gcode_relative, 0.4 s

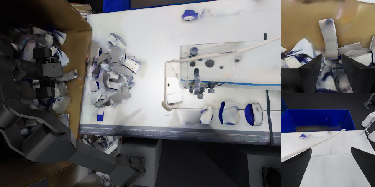R 357 -230 311, 78 1 -63, 0 -100 -2, 86. L 345 574 75, 13 13 -98, -98 -9 -15, 41. Camera 188 111 588, 16 19 -97, 3 -98 -18

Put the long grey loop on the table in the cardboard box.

T2 G91 G1 X-27.9 Y-82.2 Z13.6 A-2.6 B0.8 C6.1 S48.5
